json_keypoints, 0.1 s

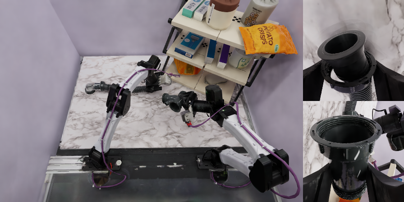R 276 -118 194, 35 82 -44, 40 29 87, 48. L 473 26 34, 14 -35 -93, -98 7 -17, 67. Camera -156 39 940, 50 0 -87, -1 -100 0
{"right": {"points": [234.1, -216.8, 246.6, 262.7, -127.7, 164.0, 290.3, -107.8, 223.2]}, "left": {"points": [457.1, 68.0, 145.8, 430.8, 29.5, 27.1, 515.9, 23.3, 41.8]}}

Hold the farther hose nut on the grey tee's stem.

{"right": {"points": [234.2, -216.6, 246.4, 271.5, -121.1, 183.0, 281.2, -114.1, 203.7]}, "left": {"points": [454.1, 67.7, 142.7, 445.5, 29.0, 27.2, 490.1, 25.5, 33.9]}}
